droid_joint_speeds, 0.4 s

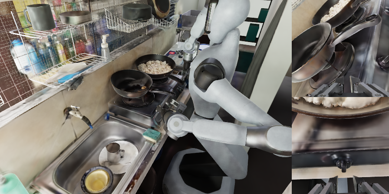R joints -78 -70 11 141 156 -18 -1, 223 -287 279, 3 5 -100, -5 -100 -5, 27. L joints 136 -64 -79 -142 -9 -27 44, 232 182 352, 60 -70 -38, -74 -31 -60, 12. Camera -82 953 998, 37 -73 -57, -89 -46 0

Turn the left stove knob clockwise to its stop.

[0.03, 0.05, 0.00, 0.01, -0.01, -0.02, 0.05, 0.70, -0.26, -0.11, 0.55, 0.04, 0.83, -0.25, -0.09, 0.90]
